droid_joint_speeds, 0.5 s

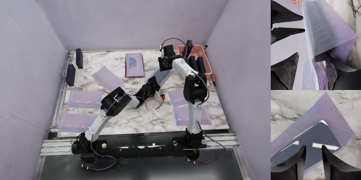R joints 11 128 105 -33 1 -1, 529 -202 64, 55 10 -83, 19 -98 1, 31. L joints -49 139 74 54 -5 88, 435 -129 44, 70 -69 -19, -15 12 -98, 51. Camera -148 45 959, 49 -3 -87, -4 -100 1

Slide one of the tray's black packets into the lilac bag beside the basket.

[0.00, 0.01, 0.02, -0.02, 0.00, 0.00, 0.65, -0.05, -0.27, -0.56, 0.30, -0.04, -0.01, 0.40]
